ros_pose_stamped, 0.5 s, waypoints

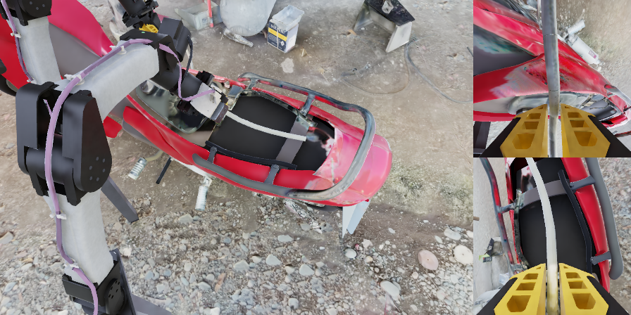R 380 29 751, 62 -26 -74, -77 -36 -52, 11. L 334 405 726, 31 -29 -91, 85 -34 40, 11. Camera 202 -413 1292, 24 48 -85, 90 -45 0
right_pose: {position: {x: 0.3804, y: 0.0294, z: 0.7510}, orientation: {x: -0.745, y: 0.560, z: -0.351, w: 0.087}}
right_gripper: {position: 0.0107}
left_pose: {position: {x: 0.3341, y: 0.4049, z: 0.7257}, orientation: {x: 0.818, y: 0.533, z: 0.054, w: 0.210}}
left_gripper: {position: 0.0105}

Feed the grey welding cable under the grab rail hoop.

right_pose: {position: {x: 0.4037, y: 0.0313, z: 0.7690}, orientation: {x: -0.730, y: 0.563, z: -0.380, w: 0.078}}
right_gripper: {position: 0.0000}
left_pose: {position: {x: 0.3332, y: 0.4031, z: 0.7397}, orientation: {x: 0.806, y: 0.534, z: 0.049, w: 0.248}}
left_gripper: {position: 0.0000}
